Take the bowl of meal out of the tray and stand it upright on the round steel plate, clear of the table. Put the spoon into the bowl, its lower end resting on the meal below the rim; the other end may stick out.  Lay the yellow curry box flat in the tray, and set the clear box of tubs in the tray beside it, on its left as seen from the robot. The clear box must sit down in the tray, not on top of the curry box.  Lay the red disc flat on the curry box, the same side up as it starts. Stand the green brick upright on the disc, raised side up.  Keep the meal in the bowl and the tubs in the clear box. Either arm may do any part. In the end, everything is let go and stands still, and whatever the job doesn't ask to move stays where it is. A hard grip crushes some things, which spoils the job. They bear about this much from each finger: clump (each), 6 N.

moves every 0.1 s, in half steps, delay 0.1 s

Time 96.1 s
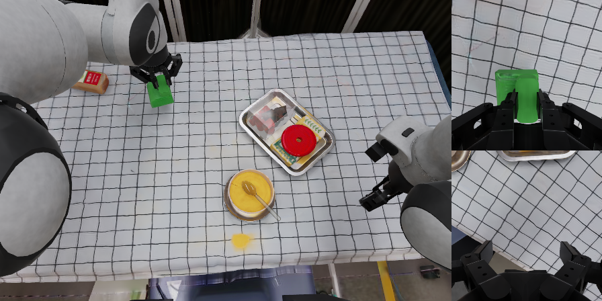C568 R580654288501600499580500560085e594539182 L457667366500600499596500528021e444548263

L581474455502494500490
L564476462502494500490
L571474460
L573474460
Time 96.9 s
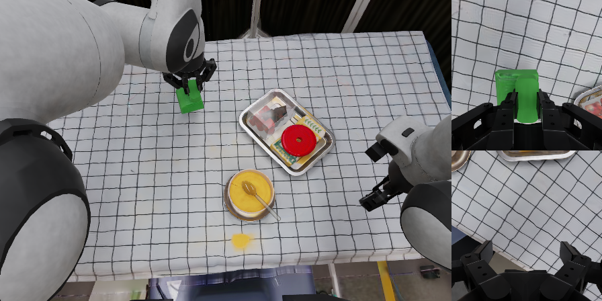C568 R580654288501600499580500560085e594539182 L479664360501600499596500528021e450546259

L579474459
L560476464
L564476464
L568474464502496504490
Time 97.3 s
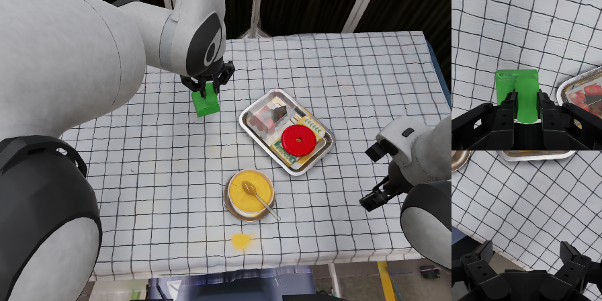C568 R580654288501600499580500560085e594539182 L490662356501600499596499529021e453545257

L576472463502496504490
L560474470504496504490
L564474472504496502490
L568474474504496502490
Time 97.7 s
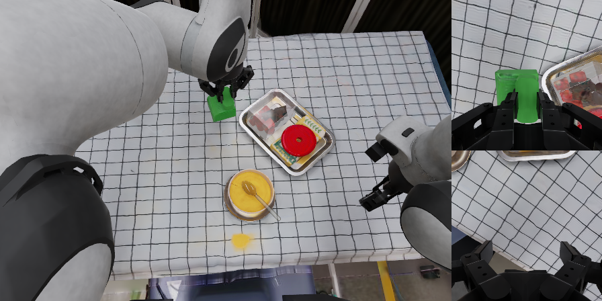C568 R580654288501600499580500560085e594539182 L501660352501600498596500529021e456544255

L578472473504494504490
L562474478504496504490
L565474478504496504490
L569476478
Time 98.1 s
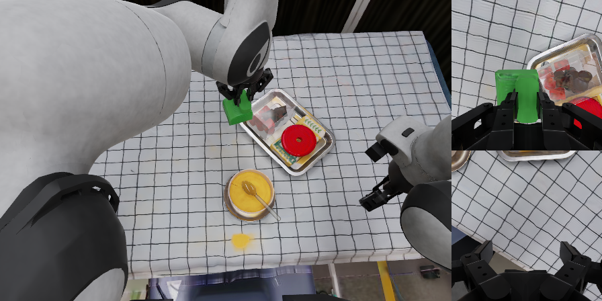C568 R580654288501600499580500560085e594539182 L511658348501600499596500529021e459544254

L580476477502496502490
L563482484
L569484484504496502490
L573486485504494504490
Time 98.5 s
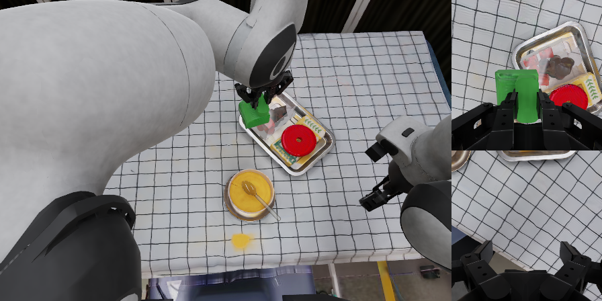C568 R580654288501600499580500560085e594539182 L521655344501600499596499529021e461544253

L585488481502494504490
L569490486
L575494489
L577496489
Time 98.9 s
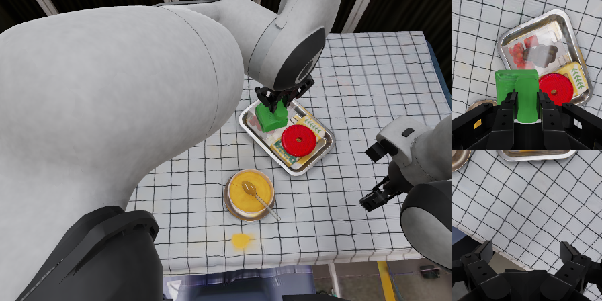C568 R580654288501600499580500560085e594539182 L532653340500600498596500529021e465546253

L587496487
L571498490
L575508489
L577520489
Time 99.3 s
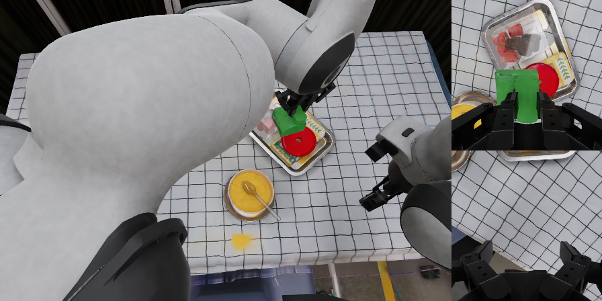C568 R580654288501600499580500560085e594539182 L543653337500600498596500529021e469548253

L571524490504496502490
L559546494
L542562501
L526554506504496500490
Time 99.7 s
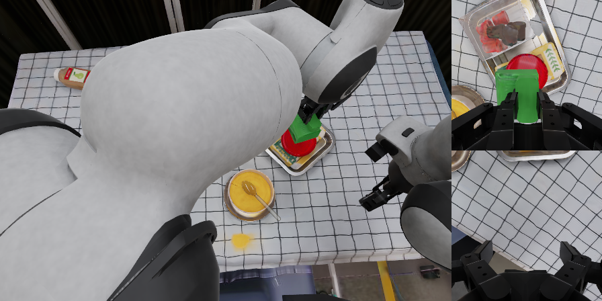C568 R580654288501600499580500560085e594539182 L551657334499600497596501529021e473552255

L517554513506496498490
L513548515506496498490
L511542515508496499490
L511528515508496499490
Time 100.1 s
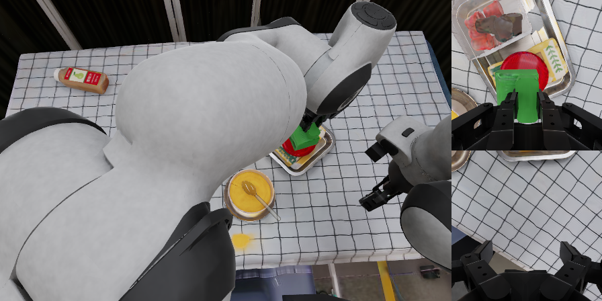C568 R580654288501600499580500560085e594539182 L553666334499600496596502529021e476555258

L511524513508496499490
L511520513508496499490
L509520513508496499490
L509518511508496499490
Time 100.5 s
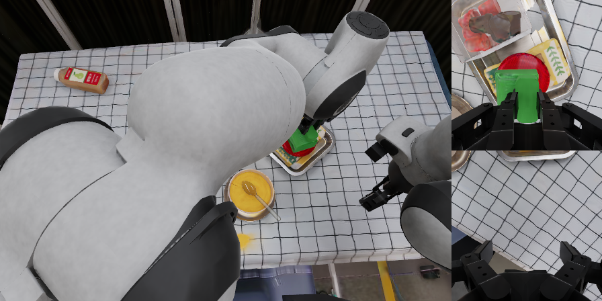C568 R580654288501600499580500560085e594539182 L553670334499600496596502529021e477557259

L509518511508496499490
L509518509508496500490
L509520509508496500490
L509514509508496500490
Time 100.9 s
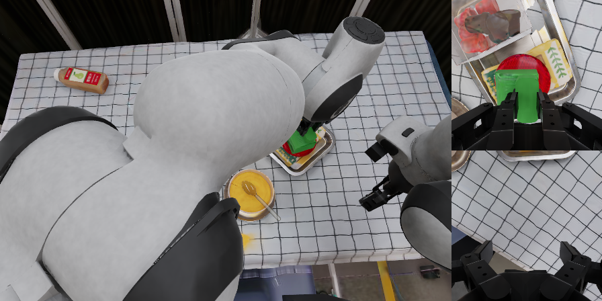C568 R580654288501600499580500560085e594539182 L553673334499600496596502529021e477558260

L511508511508496499490
L509504511508496499490
L509502511508496499490
L509502509506496498490
L509502509506496498490
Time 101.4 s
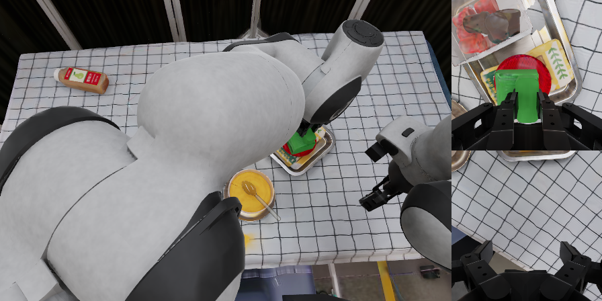C568 R580654288501600499580500560085e594539182 L553674334499600497596502530021e478559260

L508502506506496498490
L506502504
hold
hold
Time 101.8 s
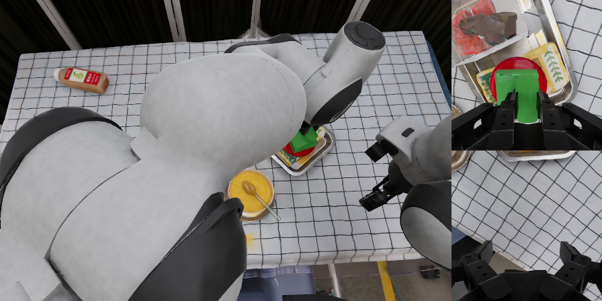C568 R580654288501600499580500560085e594539182 L554674335500600500595500531021e478559260

hold
hold
hold
L498500498500500502540
L498498498500500502540
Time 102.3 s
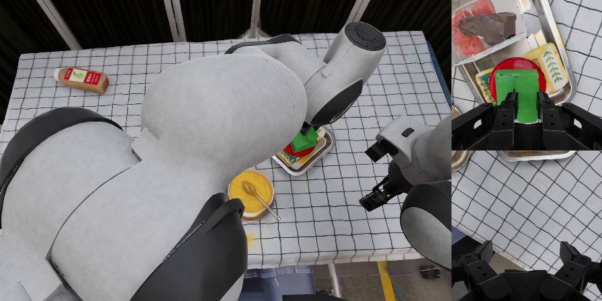C568 R580654288501600499580500560085e594539182 L554674336500600500595500531021e478559260

L498488498500500500540
L498478498500500500540
L498464498498500500540
L498450498498500500536
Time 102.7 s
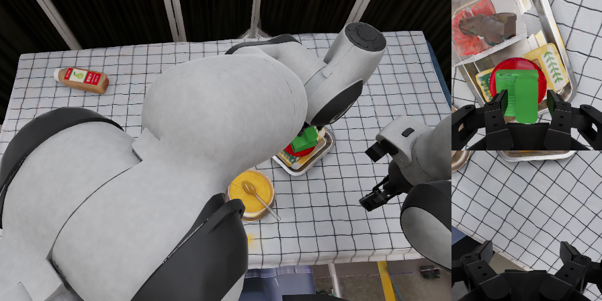C568 R580654288501600500580500560085e594539182 L554674336500600500595500531054e478559260

L498420496498500500526
L496396494498500502517
L497370492496502502507
L497354490
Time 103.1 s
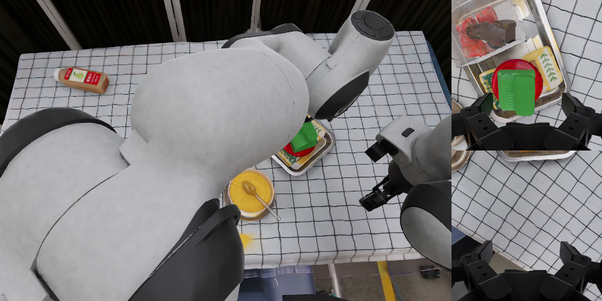C568 R580654288501600500580500560085e594539182 L554666337500600502595500532085e477557258

L497388486
L499428484494502500500
L499466480492502500500
L501488480492502500500
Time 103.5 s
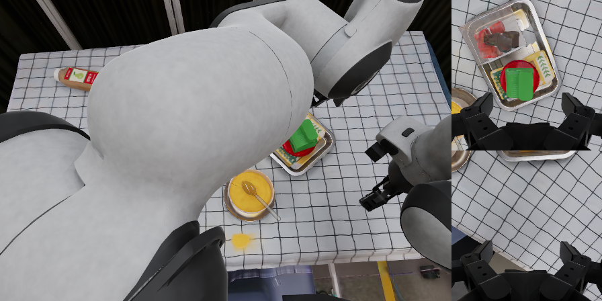C568 R580654288501600500580500560085e594539182 L554651338499600503595500532085e475552254

L501494482492502500500
L501494482492502498500
L501494486492502498500
L501492490
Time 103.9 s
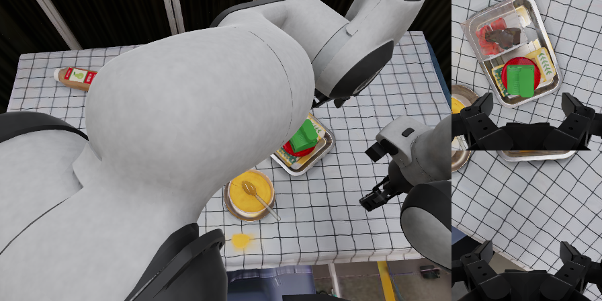C568 R580654288501600500580500560085e594539182 L554651336499600501595501532085e475551254

L500492496
L500490500
L500490502
L500494502
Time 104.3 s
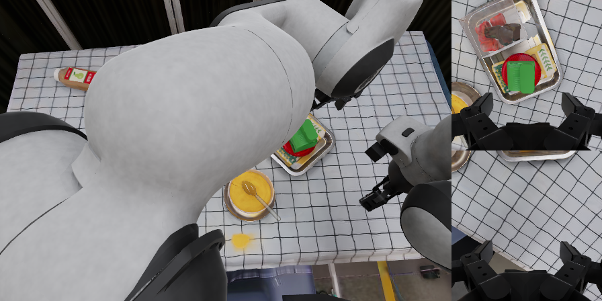C568 R580654288501600500580500560085e594539182 L554651335499600499595501531085e474551254

hold
hold
hold
hold
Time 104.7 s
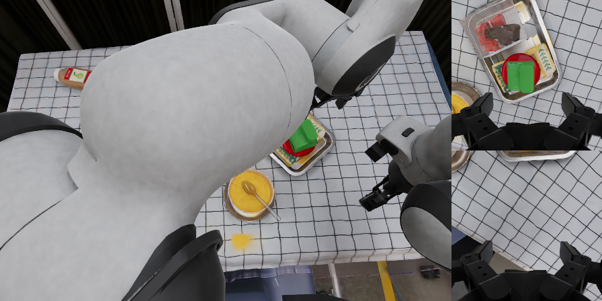C568 R580654288501600500580500560085e594539182 L554650335500600499595501531085e474551254

hold
hold
hold
hold
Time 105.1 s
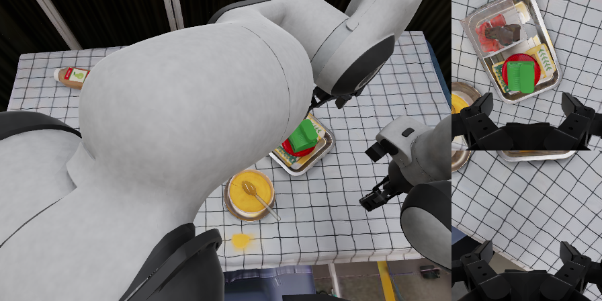C568 R580654288501600500580500560085e594539182 L554650335500600499595501531085e474551254

hold
hold
hold
hold
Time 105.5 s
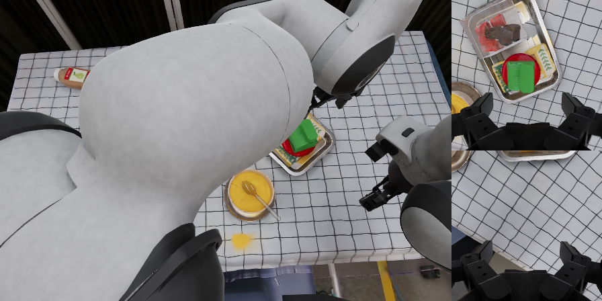C568 R580654288501600500580500560085e594539182 L554650335500600499595501531085e474551254

hold
hold
hold
hold
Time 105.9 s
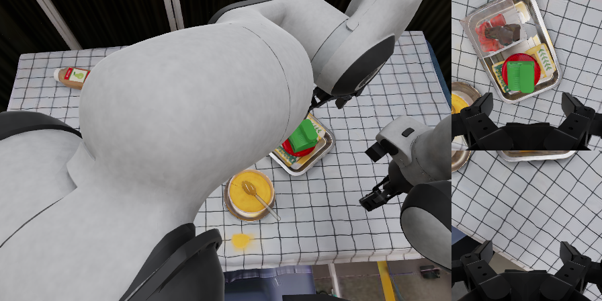C568 R580654288501600500580500560085e594539182 L554650335500600499595501531085e474551254

done
